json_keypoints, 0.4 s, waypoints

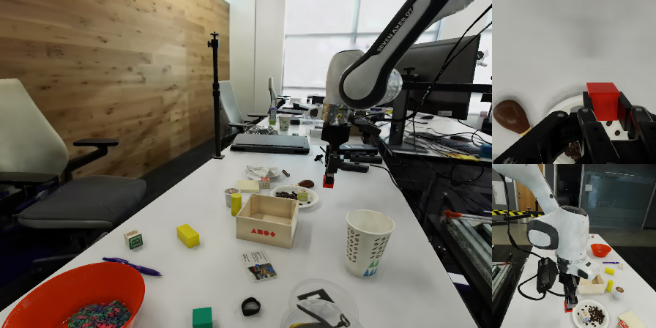R 416 -187 86, 2 1 -100, -8 100 1, 28. Camera 447 580 384, 27 -90 -33, -96 -28 1
{"arm": {"points": [413.2, -187.8, 206.2, 417.4, -210.7, 86.1, 413.7, -163.0, 86.4]}}

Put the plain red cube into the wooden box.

{"arm": {"points": [494.2, -48.3, 231.2, 493.6, -57.8, 111.2, 493.7, -37.8, 111.3]}}
